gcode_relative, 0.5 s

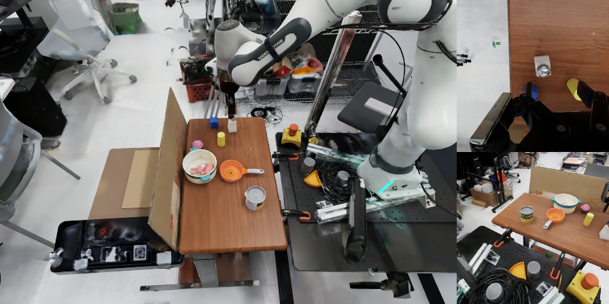R 556 -222 125, -2 -2 -100, -16 99 -2, 69. Camera 527 554 824, 3 -63 -78, -100 -5 0

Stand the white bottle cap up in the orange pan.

G91 G1 X-2.9 Y-6.6 Z-0.2 A0.4 B-0.1 C0.6 S69.0
